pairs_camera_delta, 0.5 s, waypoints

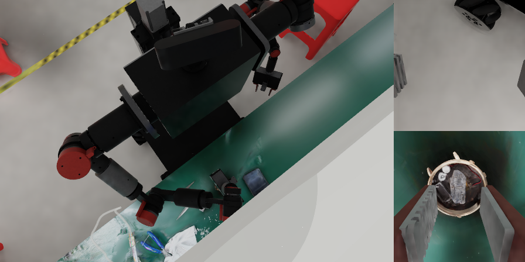R 104 227 1046, 0 17 98, 59 80 -14, 28. L 383 -230 1487, 3 50 86, -91 -34 23, 70. Base. Head -18 52. Camera 1104, 0 -17 -98

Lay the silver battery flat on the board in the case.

R: position x=-77 y=+85 z=-13 rotation rx=+0.7 ry=-4.7 rz=-25.4 grip=+1 | base forward=+0 left=+0 turn_left=+0.0 | head pan=+0.0 tilt=-0.1
